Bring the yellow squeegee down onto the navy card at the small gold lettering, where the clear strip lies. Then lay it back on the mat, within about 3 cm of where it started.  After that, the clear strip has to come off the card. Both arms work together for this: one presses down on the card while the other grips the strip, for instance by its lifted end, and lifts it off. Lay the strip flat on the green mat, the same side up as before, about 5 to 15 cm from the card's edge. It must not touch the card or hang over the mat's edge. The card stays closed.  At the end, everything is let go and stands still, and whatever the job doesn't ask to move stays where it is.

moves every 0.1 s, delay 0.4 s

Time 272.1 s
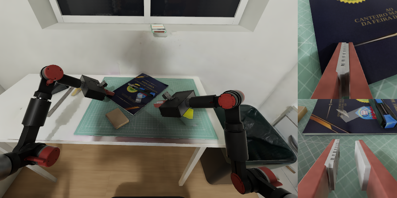C542 R511612361434555551564505577015e581626284 L452621391564566541554500416000e401609301 E500542

R500499500500500500506
hold
hold
R500500500500500500506
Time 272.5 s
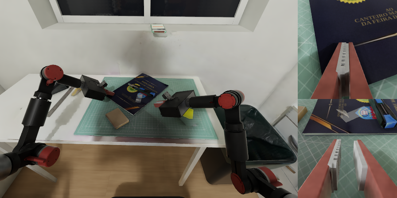C542 R511612361434555551564506577012e581626284 L452621391564566541554500416000e401609301 E500542

hold
hold
R500499500500500500506
hold
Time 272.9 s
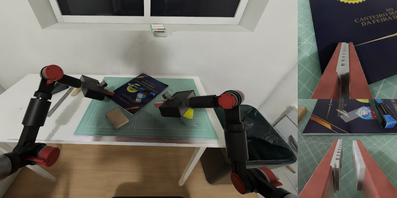C542 R511612361434555551564506577009e581626284 L452621391564566541554500416000e401609301 E500542

hold
R500500500500500500506
hold
hold
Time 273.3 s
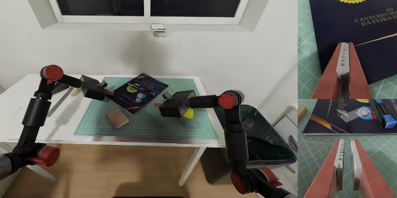C542 R511612361434555551564505577006e581626284 L452621391564566541554500416000e401609301 E500542

R500499500500500500506
hold
hold
R500500500500500500506
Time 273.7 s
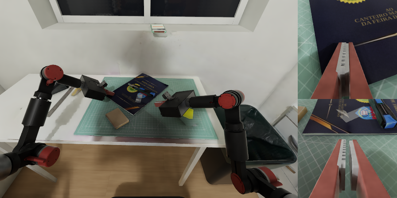C542 R511612361434555551564505577003e581626284 L452621391564566541554500416000e401609301 E500542

hold
hold
hold
L501494499500498500514
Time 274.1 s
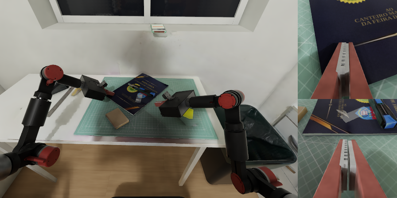C542 R511612361434555551564505577001e581626284 L452621391564566541554500416000e401609301 E500542

L502488499500497500514
L503486499500497500509
L502490500
L504491499499497500538
L507489498499495500538
